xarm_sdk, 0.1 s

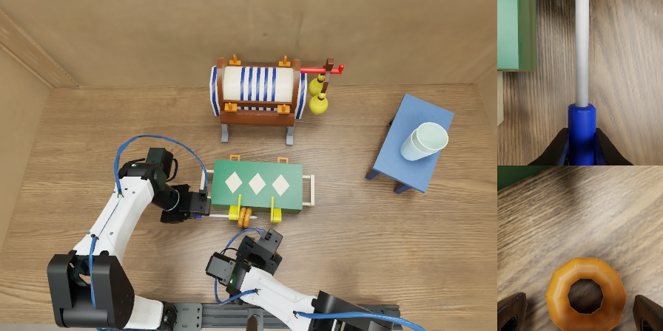R 182 -20 27, 43 -25 -87, -51 -86 -1, 69. L 273 183 92, -19 -34 -92, -98 6 18, 16. Camera 148 -5 869, 33 3 -94, 0 -100 -3
right.set_servo_cartesian([181.9, -19.6, 27.5, -179.5, -29.6, -30.7])
right.set_gripper_position(631)
left.set_servo_cartesian([272.9, 183.4, 91.9, 169.2, -20.4, -89.8])
left.set_gripper_position(143)

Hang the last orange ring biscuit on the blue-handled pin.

right.set_servo_cartesian([185.8, -27.7, 17.8, -180.7, -30.1, -30.3])
right.set_gripper_position(634)
left.set_servo_cartesian([272.8, 183.3, 91.9, 169.2, -20.4, -89.8])
left.set_gripper_position(0)
